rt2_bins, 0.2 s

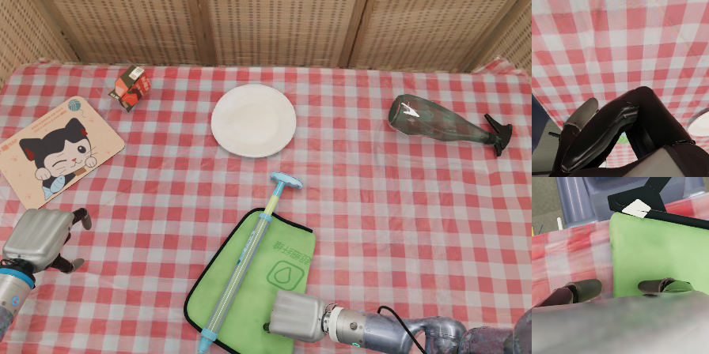R 243 -87 17, -36 0 -93, 21 97 -8, 39, tips -6 91 118, -20 124 143, -26 79 95, -37 81 73, -56 79 71. L 383 309 136, 3 -42 -91, 100 -5 5, 52, tips 16 85 125, 31 131 140, 29 79 81, 42 79 67, 57 78 57. Camera 248 -13 861, 36 -1 -93, 3 -100 3

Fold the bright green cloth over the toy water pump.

0 128 129 125 128 128 128 157 128 128 128 128 128 128 128 128 128 128 128 128 128 128 128 128 128 128 128 128 128 109 128 128 128 128 128 128 128 128 128 128 128 128 128 128 128
